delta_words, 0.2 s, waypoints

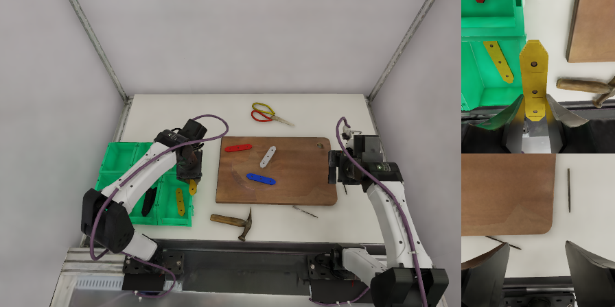R 331 799 393, 3 83 55, 100 0 -4, 70. L -153 829 405, 3 97 23, 100 -2 -3, 25. Camera 975, -3 85 52, 100 3 0

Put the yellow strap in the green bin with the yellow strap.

R open 1 L left 35 up 4 near 24 tipnear 3 cw 1 tipleft 1 close 25
